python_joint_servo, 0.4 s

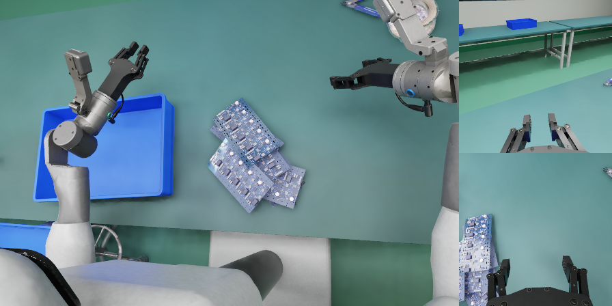R joints 8 34 7 -100 -3 66 68, 457 -262 207, 44 53 -73, 51 -81 -29, 72. L joints 4 15 -4 -103 -16 19 -25, 540 207 236, 90 -40 -15, -40 -92 6, 25. Camera 151 -199 852, 21 26 -94, 5 -96 -26
right.servo_j([0.140, 0.596, 0.119, -1.749, -0.051, 1.158, 1.191])
right.gripper.move(0.072)
left.servo_j([0.074, 0.264, -0.077, -1.795, -0.274, 0.329, -0.433])
left.gripper.move(0.025)

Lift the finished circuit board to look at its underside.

right.servo_j([0.442, 0.763, -0.276, -1.461, 0.134, 1.151, 1.338])
left.servo_j([0.104, 0.341, -0.123, -1.745, -0.365, 0.212, -0.632])
